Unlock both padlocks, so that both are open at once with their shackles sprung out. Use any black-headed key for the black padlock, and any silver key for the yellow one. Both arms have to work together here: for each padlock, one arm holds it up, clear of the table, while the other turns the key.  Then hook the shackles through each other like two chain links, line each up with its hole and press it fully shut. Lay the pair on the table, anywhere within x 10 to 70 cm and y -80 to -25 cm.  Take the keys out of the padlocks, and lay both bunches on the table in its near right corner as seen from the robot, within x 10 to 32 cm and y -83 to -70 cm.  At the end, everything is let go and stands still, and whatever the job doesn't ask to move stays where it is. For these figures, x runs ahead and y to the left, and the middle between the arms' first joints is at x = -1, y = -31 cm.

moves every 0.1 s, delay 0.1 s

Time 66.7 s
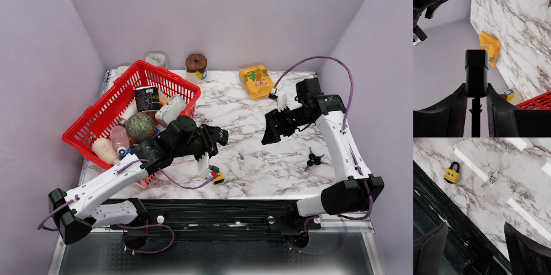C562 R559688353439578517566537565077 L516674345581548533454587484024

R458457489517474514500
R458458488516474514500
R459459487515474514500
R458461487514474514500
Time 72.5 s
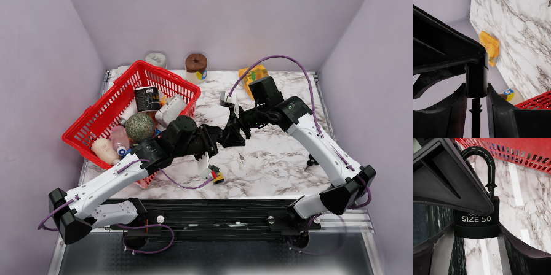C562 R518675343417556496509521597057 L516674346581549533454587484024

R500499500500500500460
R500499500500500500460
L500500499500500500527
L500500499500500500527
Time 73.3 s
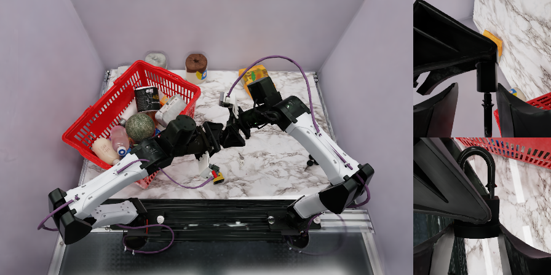C562 R518677344418558496511523597057 L516672346582547534456588485050

R499492498502499503490 L498506499
R510499503502499503490 L498506499
R521505508502499503490 L498505498
R530512510502499503490 L498506498
R536518510 L498505499
R536523507499500499490 L498505499
R534525506498502498490 L499504499
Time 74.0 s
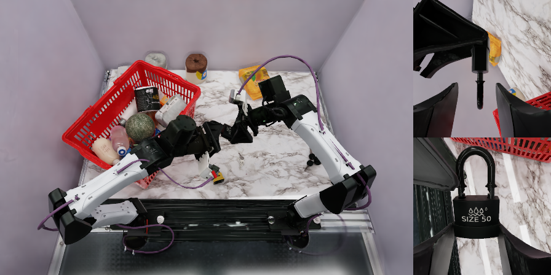C562 R528681350418557500515521597057 L516673346581548533455588485050

R526521502498502498490 L499503499
R525525502497507495490 L499502500
R525527504497512492490 L499502500
R529531509497518490490
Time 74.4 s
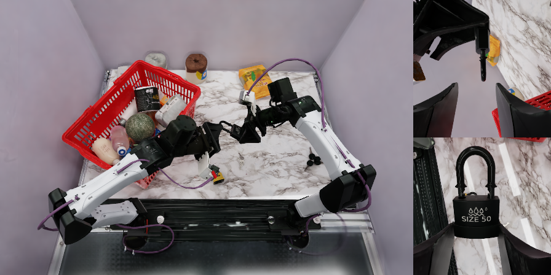C562 R536689353421561504522523595057 L516673346581548533454588484050

R533533516497522487490
R535534520497525487490
R536535521497526486490
R537536520497527486490
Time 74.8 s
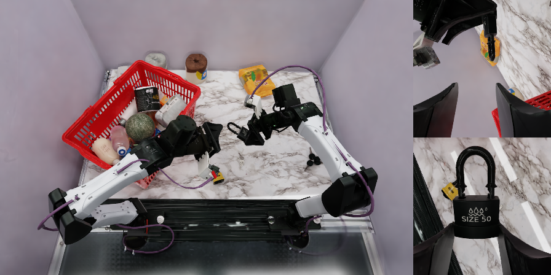C562 R545699357431571516543523587057 L516673346581548533454588484050

R538534520497527486490
R538533520498527486490
R539532519498528486490
R540533518498528486490
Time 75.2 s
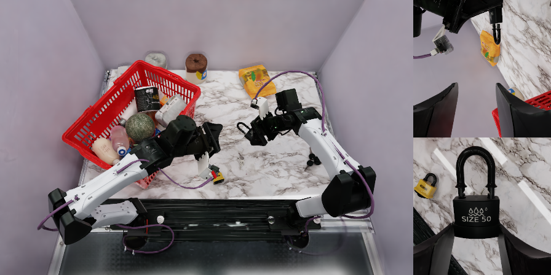C562 R555708362446579527565519574057 L516673346581548533454588485050

R542534518498528486490
R543534518499529486490
R543535517499529485490
R543539516498528485490
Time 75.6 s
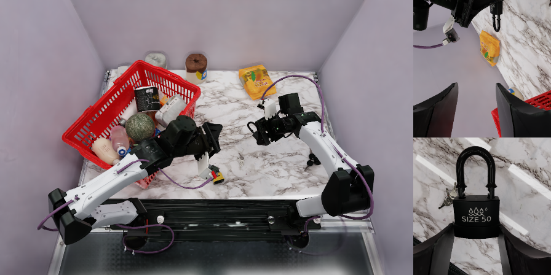C562 R564715365461585536581513558057 L516673346581548533454588484050

R542542515497528485490
R534534512498522488490
R527536508499517491490
R519534506500512493490
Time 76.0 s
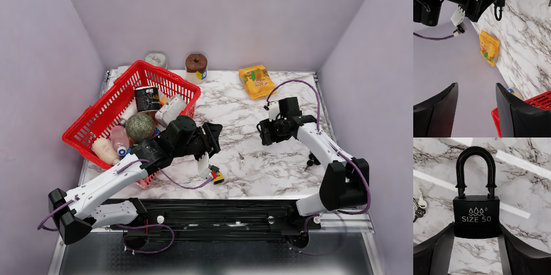C562 R573725369478589540592505540057 L516673346581548533454587484050

R516534505500510494490
R514533504500508495490
R512529503500506496490
R511524503501505496490
